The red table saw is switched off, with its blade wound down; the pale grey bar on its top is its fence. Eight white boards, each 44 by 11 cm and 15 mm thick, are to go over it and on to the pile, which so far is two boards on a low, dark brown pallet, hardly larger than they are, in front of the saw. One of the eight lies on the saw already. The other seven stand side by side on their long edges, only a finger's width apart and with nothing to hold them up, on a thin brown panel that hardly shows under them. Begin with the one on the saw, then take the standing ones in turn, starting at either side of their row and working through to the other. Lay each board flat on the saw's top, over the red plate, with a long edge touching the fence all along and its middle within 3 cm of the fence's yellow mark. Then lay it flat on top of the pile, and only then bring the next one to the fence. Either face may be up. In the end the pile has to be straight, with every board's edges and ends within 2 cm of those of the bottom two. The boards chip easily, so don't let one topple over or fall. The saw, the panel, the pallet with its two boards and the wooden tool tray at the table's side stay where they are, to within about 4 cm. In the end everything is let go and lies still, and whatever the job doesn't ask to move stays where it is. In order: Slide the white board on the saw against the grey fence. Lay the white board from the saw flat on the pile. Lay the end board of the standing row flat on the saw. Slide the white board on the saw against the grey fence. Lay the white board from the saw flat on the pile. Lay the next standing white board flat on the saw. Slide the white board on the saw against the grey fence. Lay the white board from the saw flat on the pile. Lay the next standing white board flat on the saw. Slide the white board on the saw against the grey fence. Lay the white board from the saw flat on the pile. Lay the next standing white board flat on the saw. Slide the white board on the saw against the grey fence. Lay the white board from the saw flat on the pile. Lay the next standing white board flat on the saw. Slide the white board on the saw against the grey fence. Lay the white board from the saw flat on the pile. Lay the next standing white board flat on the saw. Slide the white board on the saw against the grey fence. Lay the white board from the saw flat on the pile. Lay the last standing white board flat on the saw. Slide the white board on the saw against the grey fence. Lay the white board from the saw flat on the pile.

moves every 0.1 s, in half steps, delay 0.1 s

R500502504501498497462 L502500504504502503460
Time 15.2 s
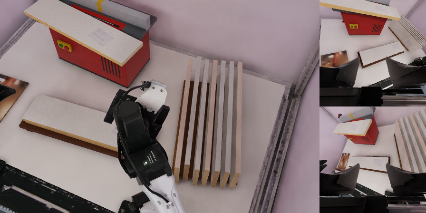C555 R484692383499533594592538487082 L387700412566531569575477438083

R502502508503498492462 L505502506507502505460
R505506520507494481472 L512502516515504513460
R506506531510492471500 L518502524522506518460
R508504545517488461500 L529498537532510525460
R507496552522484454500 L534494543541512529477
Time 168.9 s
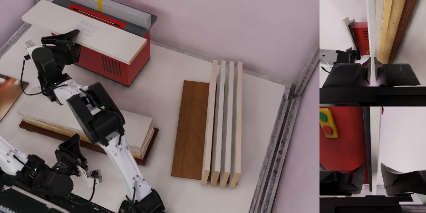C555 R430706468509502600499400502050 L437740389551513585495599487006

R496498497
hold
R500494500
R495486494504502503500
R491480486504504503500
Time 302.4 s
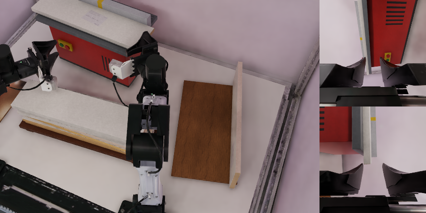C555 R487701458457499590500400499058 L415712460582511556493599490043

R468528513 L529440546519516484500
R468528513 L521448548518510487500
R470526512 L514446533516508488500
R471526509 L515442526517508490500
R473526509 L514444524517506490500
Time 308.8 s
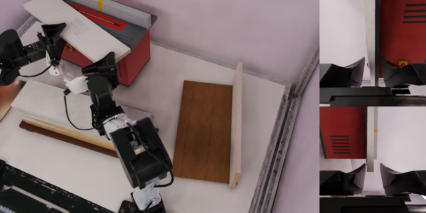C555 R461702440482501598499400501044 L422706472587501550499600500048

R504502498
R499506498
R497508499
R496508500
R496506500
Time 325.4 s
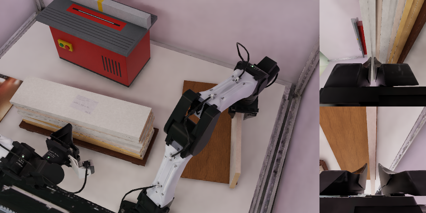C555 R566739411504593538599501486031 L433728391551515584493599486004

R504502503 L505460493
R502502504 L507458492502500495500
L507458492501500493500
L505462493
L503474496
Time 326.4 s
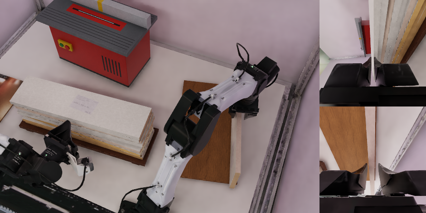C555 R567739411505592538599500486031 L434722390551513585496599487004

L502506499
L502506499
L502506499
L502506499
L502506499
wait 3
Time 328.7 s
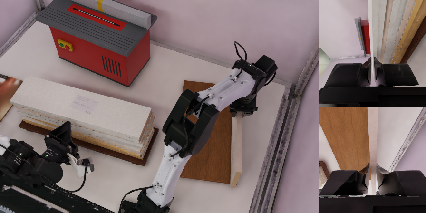C555 R564735412508591540599496488015 L434723390551513585495599487004

R467328529538498459490
R464328526539500457490
R454324524539500452490
R468352522536502459490
R466338525540502454490
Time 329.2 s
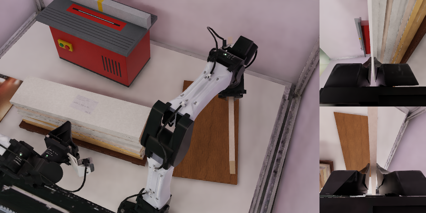C555 R553713415522583551597479492015 L434723390551513585495599487004

R466328525543504451490
R482356522537506458490
R465340524542502453490
R460324524549504450490
R476342520545506454490
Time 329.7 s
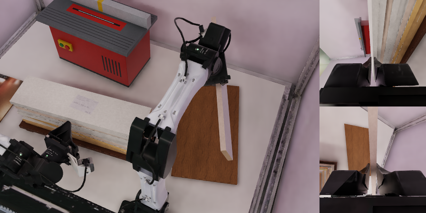C555 R544699417534575557592463493015 L434723390551513585495599487004

R458328523551504453490
R482354518547506464490
R468338517550508456490
R482354518547508464490
R456336519553506457490
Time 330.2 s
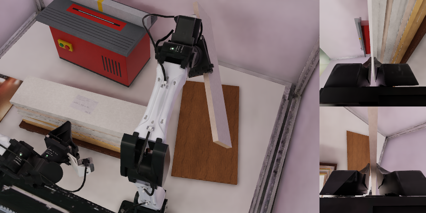C555 R533688419542564564585448496015 L434723390551513585495599487004

R474350515552508466490
R455332513556508460490
R476346509554508470490
R469348508553508468490
R460348510553506468490
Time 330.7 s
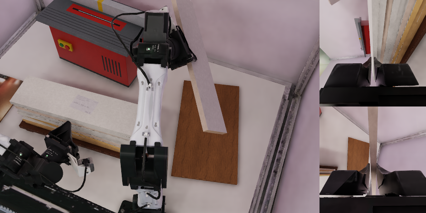C555 R521681423546554571578437497015 L434723390551513585495599487004

R478356504551510471490
R465354506551506471490
R487364500550510478490
R476362501549508477490
R459364506548504475490
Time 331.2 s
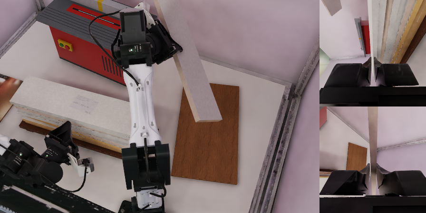C555 R511675425549544575569427498015 L434723390551513585495599487004

R440364513549500472490
R456374510548502479490
R459382515546504480490
R460394519541506480490
R446400526538502477490
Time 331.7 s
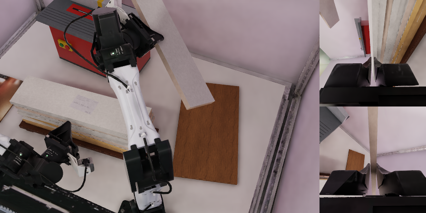C555 R498667429546530583558418497015 L434723390551513585495599487004

R454410520537502484490
R451412523536498487490
R453410523536500487490
R444412527537498484490
R452418521535500490490
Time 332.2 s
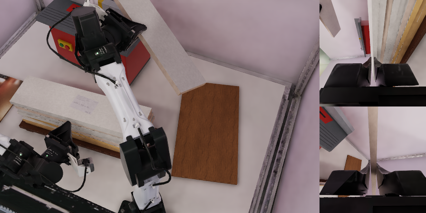C555 R484664435542521588546411499015 L434723390551513585495599487004

R450420524534496492490
R451420523534496492490
R444418527536494492490
R452420521533496495490
R447420523534494497490
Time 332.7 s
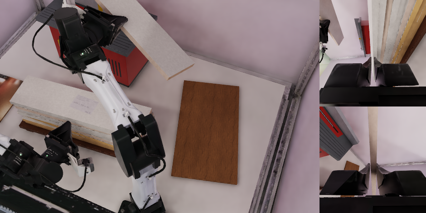C555 R470665443534514593536407501015 L434723390551513585495599487004

R446418526534492497490
R439412529537490498490
R450406522537492502490
R446400521538490504490
R443392525540488505490
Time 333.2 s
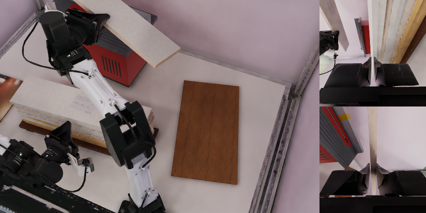C555 R458669450528511595524403504015 L434723390551513585495599487004

R435390531542484504490
R447392523539486508490
R441404524538484506490
R439408525537484507490
R432406530539484508490
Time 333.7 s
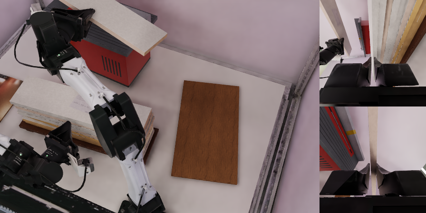C555 R446671458521506598516401503015 L434723390551513585495599487004

R448402521538486510490
R449414518538486510490
R452422516538486510490
R462414514538490515490
R467428509538490515490
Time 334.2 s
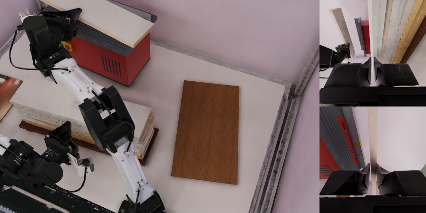C555 R435678465514504599509400503015 L434723390551513585495599487004

R475436503537492518490
R485438496538494519490
R492450493536496520490
R495464494533496518490
R495472494530496517490
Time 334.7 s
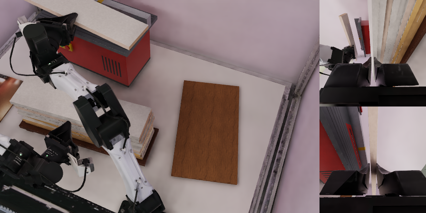C555 R431686467511501599507400500015 L434723390551513585495599487004

R493476495529496515490
R491474495527494516490
R489476496526494512490
R488480497522494509490
R485488501519494507490
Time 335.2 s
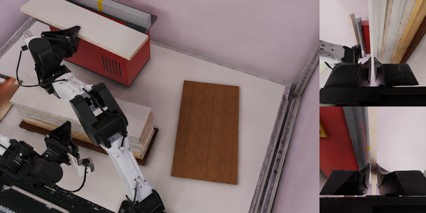C555 R431700467511503599503400503015 L434723390551513585495599487004

R485494501515494504490
R485492501514494502490
R485498501509494500490
R485502501506494499490
R485508501504494500490
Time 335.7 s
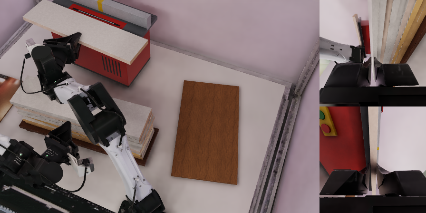C555 R431705467511503599500400503015 L434723390551513585495599487004

R485506501504494500490
R485506501
R485504501502494499536
R485504501500494500536
R485502501501494502532
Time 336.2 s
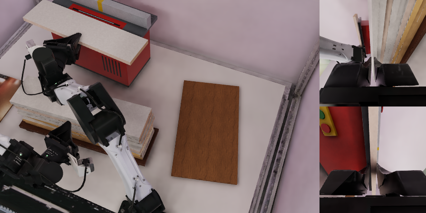C555 R431705467511501599499400501032 L434723390551513585495599487004

R486502502
R486500502
R490500503
R496494502
R495486494504502503500
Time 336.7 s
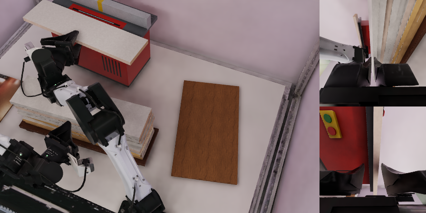C555 R429707467508502600499400502050 L434723390551513585495599487004

R492482488
R485480478504506503500
R483478475504508503500
R490478474504510503500
R498476477504512503500
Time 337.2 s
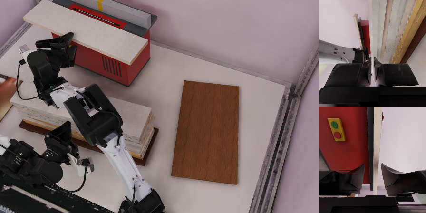C555 R425707465506502600499400502050 L434723390551513585495599487004

R503474483504512503500
R509474487504512503500
R507474488502510504500
R505474487502510504500
R501474484502510504500
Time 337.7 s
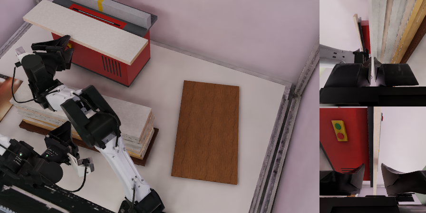C555 R423707462508502600498400502050 L434723390551513585495599487004

R505474487504510503500
R506474490504510505500
R511474495504508505460
R514474498504508505460
R513474498504508505461
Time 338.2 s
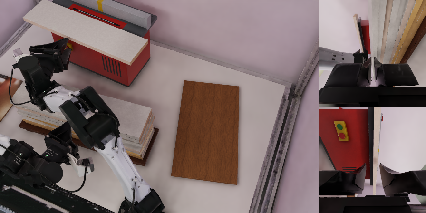C555 R421707460509502600498400503012 L434723390551513585495599487004

R513474498504508505488
R511474499504506505500
R509480500
R506486499
R506490499
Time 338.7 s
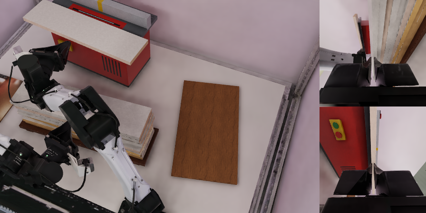C555 R422705460512501599499400501000 L434723390551513585495599487004

R504490500
R504490500
R502490499
R502490499
R502490499
R502492499
R502492499
R502494499
hold
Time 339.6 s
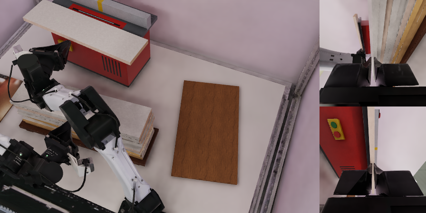C555 R423704460512500599500400500000 L434723390551513585495599487004

hold
R498504501
R498504501
R498504501
R499504503
R499504503
R498504501
R498504501
R502504508
R507504514499496498500
R515504531499492498500
R522504545499488498500
R531502560499484498500
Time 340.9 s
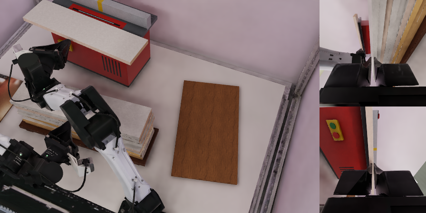C555 R424703462510500599500400500000 L434723390551513585495599487004

R534502566499480498500
R531504565499476498500
R532502567499474498500
R529504561499476498500
R526504554499476498500
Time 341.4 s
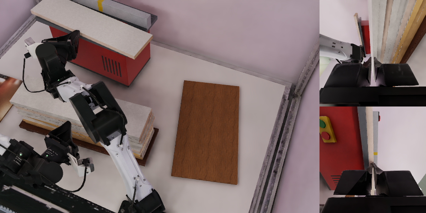C555 R430703473498500600500400500000 L434723390551513585495599487004

R517504541499480498500
R510504531499484498500
R514504524500490500500
R519504522
R525504519
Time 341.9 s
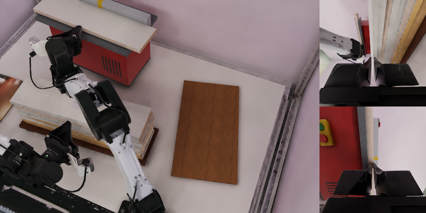C555 R429703476488501599500400501000 L434723390551513585495599487004

R527504518
R523504511500506500500
R521504501500510500500
R511504481500518500500
R501506460500524500500
R507502432500524500500
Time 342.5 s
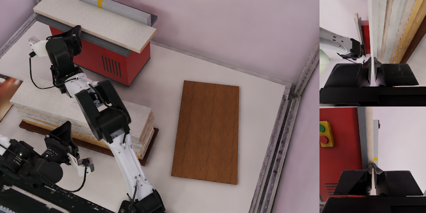C555 R430703476490501600500400501000 L434723390551513585495599487004

R514500409500520500500
R507498417500512500500
R522480421504502503540
R539476428507494505540
R551488427504488503540
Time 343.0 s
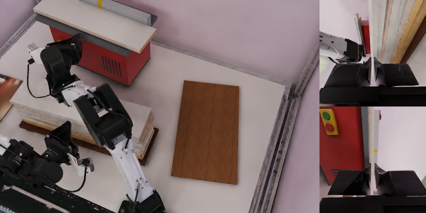C555 R434703463497503600498400503038 L434723390551513585495599487004

R557490433504482505521 L497492504
R559488443506476504517 L496486506500502500500
R567498446506474504509 L493478508500504500500
R542502462504478503500 L493480508
R535502466504476503500 L487466519500508500505
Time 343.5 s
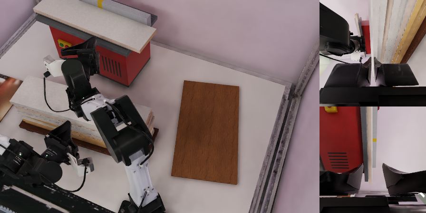C555 R450701451489503599498400503058 L433722390552513585496599488004

R535504466504474503500 L485456529502510499505
R555516458502472499500 L481448538502514499500
R544512468502478499500 L488454530501510497500
R540506472504476500500 L490448540501514497506
R534510473504474500500 L488448550504518500506
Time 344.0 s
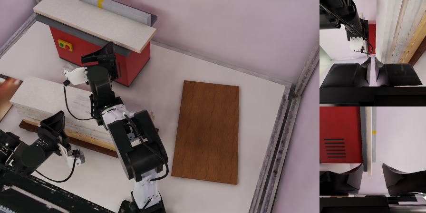C555 R462699446480501598500400501058 L430714394556511582498599488010

R548522466501470497500 L480444565505522502505
R542518473499478498500 L486448553504518500500
R539512479502476499500 L492448553505522497508
R533518486501472497500 L496460557507526501507
R547534486496470497500 L488466572509528505505
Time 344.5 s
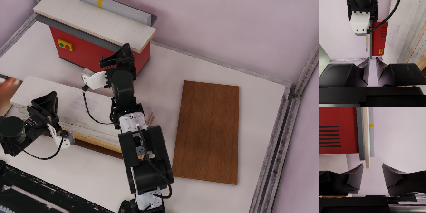C555 R473699442469499595500400499058 L425706406562510578498599490021

R540534490496476497500 L494468556507524501500
R524524499499476498500 L498468552509528500508
R514518511501476497500 L505480553509532505508
R524520522499476498500 L502484568510534506506
R523524525499482498500 L501484553509528505500
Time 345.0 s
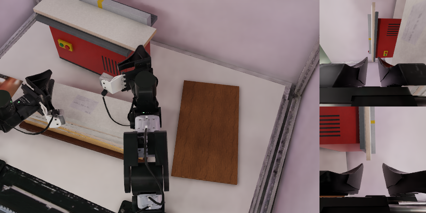C555 R485701442463500593500400500058 L420700420566507575499600491029

R508518536499484498500 L508486545510534502507
R490512540502484499500 L514496547509536505507
R490508549502486499500 L511500564509536505505
R492512539502490499500 L508494549510530502500
R490516534499494498500 L520494541509534500507
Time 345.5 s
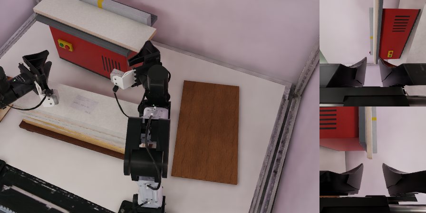C555 R489702450457500590500400500058 L415698438571506570498600493036

R482516533 L528494544511536499507
R476516538 L524494564512536497505
R478518533 L517482549513528494500
R475524527 L525470543517530490500
R470526525 L535460545520530486500
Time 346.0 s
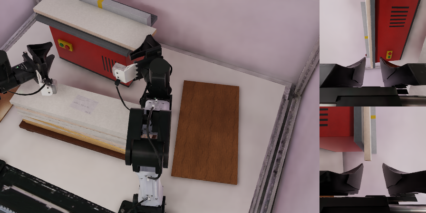C555 R489701454457500590500400500058 L416706449577512563493599490042

R469524528 L534462566520528486500
R474524524 L524458555521520488500
R478524519 L528452544523520487506
R483524515 L532446534524520486506
R483524515 L529452542523518487500
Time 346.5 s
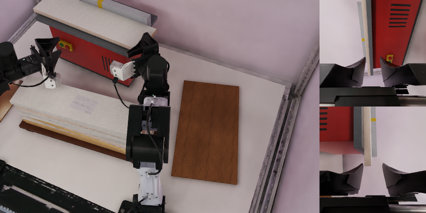C555 R487701457455500589500400499058 L419710460581511557494599490046

R483526515 L523462542522514490500
R482526513 L517458527520512490500
R482524513 L517454521520510490500
R484524512 L516452519520510490500
R486524511 L515454522520508490500
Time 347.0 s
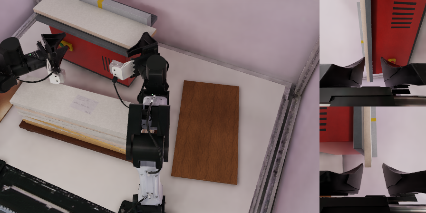C555 R487701458456500590500400499058 L422711466584508554496600492048

R486524511 L513462523518508491500
R485526510 L512464521517506494500
R486522509 L510460515517506494500
R491510504 L510456515517506494500
L510456515517506494500
